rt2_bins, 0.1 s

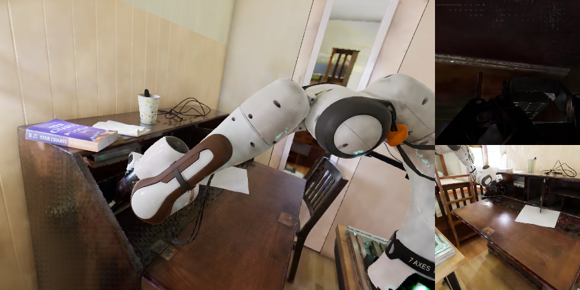R 819 191 38, 59 10 -80, -15 99 1, 52. Camera 353 589 505, 32 -89 -33, -90 -39 17

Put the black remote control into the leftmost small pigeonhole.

0 130 128 127 127 127 128 218
